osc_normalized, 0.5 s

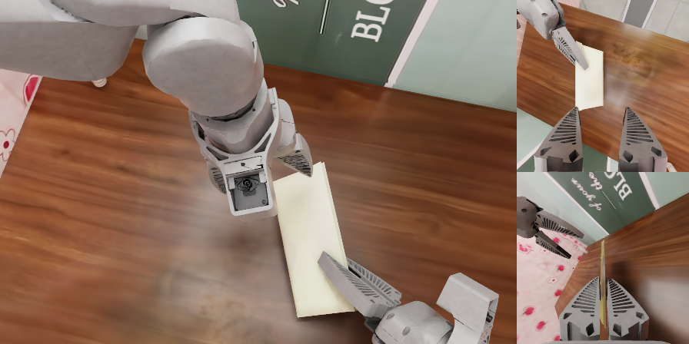R 406 -94 98, 51 75 -43, 33 -63 -71, 15. L 487 22 177, 6 -14 -99, -36 92 -15, 105. Camera 296 -8 745, 32 7 -94, 21 -98 0

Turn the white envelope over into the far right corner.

[-0.062, -0.183, 0.125, -0.225, -0.290, 0.020, 1.00, 0.003, 0.192, 0.294, -0.001, -0.001, 0.000, -0.77]
